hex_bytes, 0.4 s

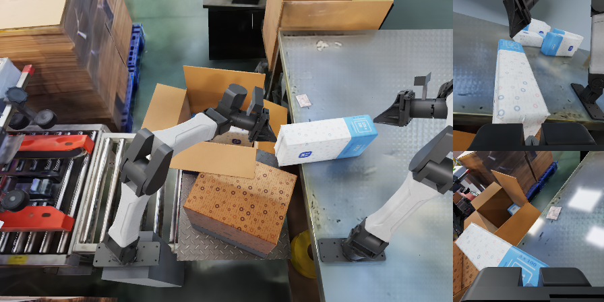R 493 712 501, -73 53 44, 67 42 61, 0. L 156 751 451, 95 27 -15, -7 -28 -96, 0. Camera 1212, 0 88 48, 100 0 0

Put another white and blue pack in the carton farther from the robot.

67192071D79A9595DCFFF8047FB80380380E7F8FFF
